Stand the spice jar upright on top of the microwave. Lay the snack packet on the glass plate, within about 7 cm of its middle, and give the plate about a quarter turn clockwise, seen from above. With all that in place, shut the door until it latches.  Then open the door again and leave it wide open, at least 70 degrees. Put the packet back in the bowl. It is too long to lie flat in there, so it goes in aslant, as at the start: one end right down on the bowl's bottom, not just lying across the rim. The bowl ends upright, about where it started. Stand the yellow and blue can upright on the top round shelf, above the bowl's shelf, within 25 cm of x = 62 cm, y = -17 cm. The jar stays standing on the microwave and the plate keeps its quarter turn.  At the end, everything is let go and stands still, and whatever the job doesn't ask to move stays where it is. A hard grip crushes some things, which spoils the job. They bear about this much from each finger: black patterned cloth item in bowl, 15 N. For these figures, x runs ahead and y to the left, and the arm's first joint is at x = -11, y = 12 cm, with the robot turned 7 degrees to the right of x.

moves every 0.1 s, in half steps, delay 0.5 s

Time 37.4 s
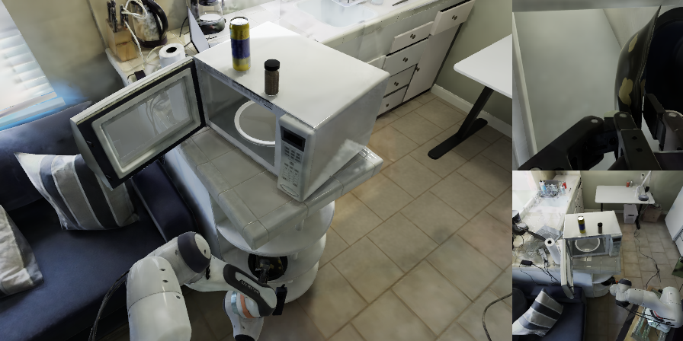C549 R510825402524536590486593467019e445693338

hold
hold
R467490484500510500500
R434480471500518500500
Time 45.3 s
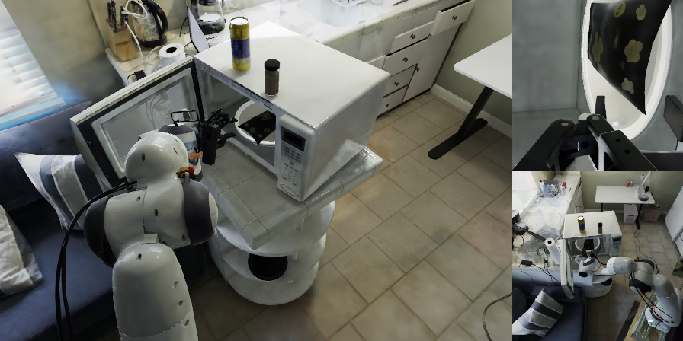C549 R478694469571532562482594472053e454620325

R358468341502484501487
R359472346501488498492
R358476353501490498485
R359480356500494497490
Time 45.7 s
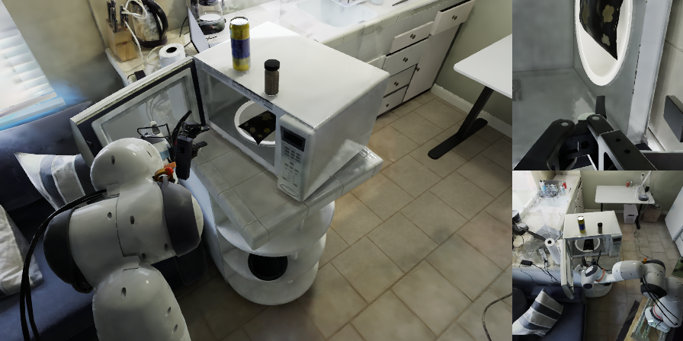C549 R454690453560534572480594472051e451608311

R361482360498496499483
R364484363497496498490
R364484365497496498483
R364484368497496498491
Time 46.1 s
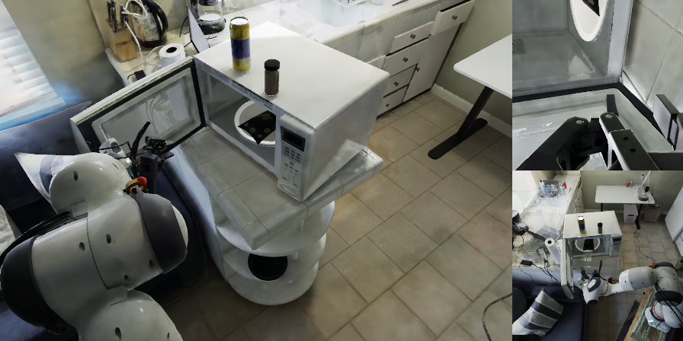C549 R425685432550534580481594472034e448600297

R360486400497498498486
R352486432497498498494
R353492499495502496495
R357504553494506495500
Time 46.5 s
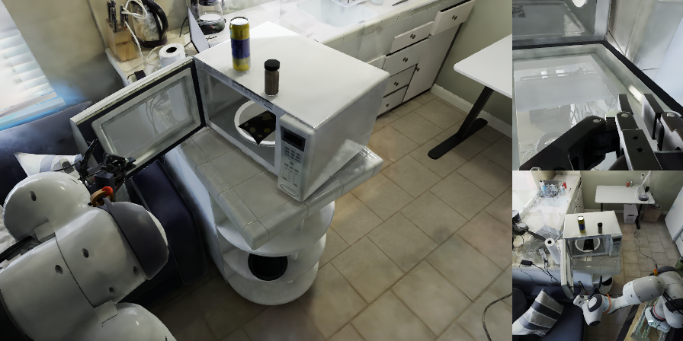C549 R402684417545534583482594471016e444598291

R382516605492508494500
R401524636491510493500
R472524649491510493500
R537518651493510492500
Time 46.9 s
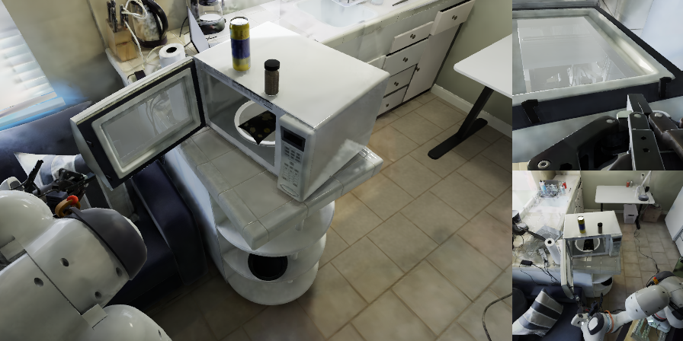C549 R378680402539533586483594472001e438599289

R599514601495508493500
R636508551494504495500
R649504475494504495500
R652500413495504496500
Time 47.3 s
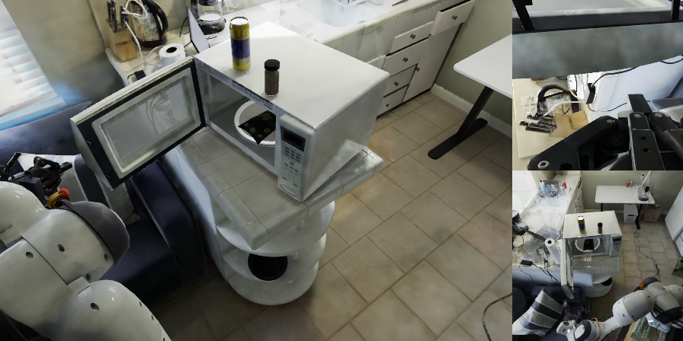C549 R360680418539533586483594471001e428609300

R637496387
R500500500500500500500
R500500500
R496496505
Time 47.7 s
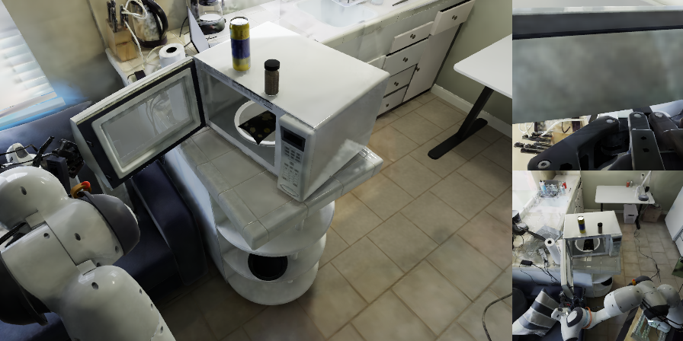C549 R373683433544534583482594471001e428614307

R498498503
hold
hold
hold
